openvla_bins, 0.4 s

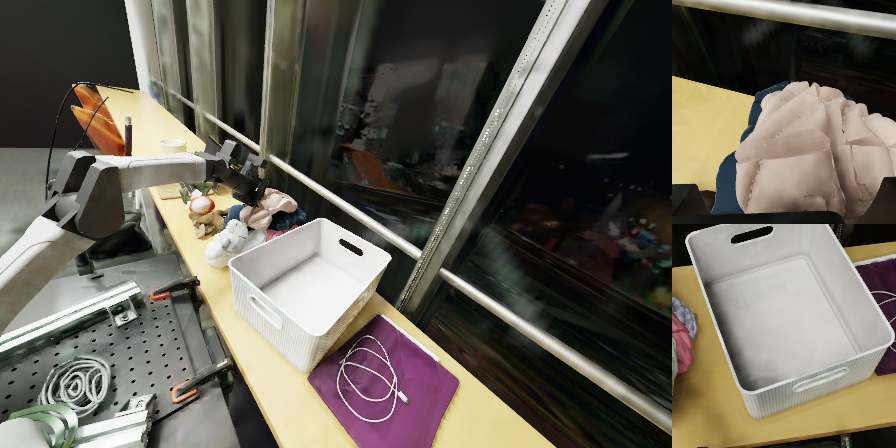R -286 -65 828, 26 19 95, 86 39 -31, 45. Camera 566, 21 -85 -49

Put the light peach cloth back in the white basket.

129 128 128 128 129 128 1
